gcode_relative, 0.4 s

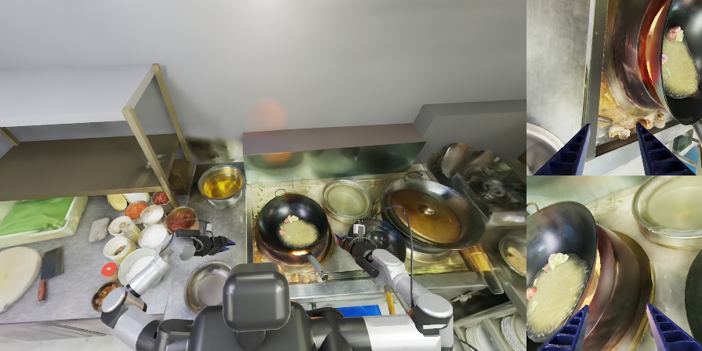R 444 -438 179, 83 18 -53, 0 -95 -32, 59. L 430 111 169, 34 -61 -72, 12 -73 68, 49. Camera -92 -43 1227, 68 -2 -73, -6 -100 -2

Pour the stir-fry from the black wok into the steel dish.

T1 G91 G1 X22.9 Y32.5 Z-1.4 A4.8 B1.1 C-7.2 S53.6
T2 G91 G1 X71.1 Y-71.1 Z0.6 A3.9 B-1.9 C-4.7 S49.8
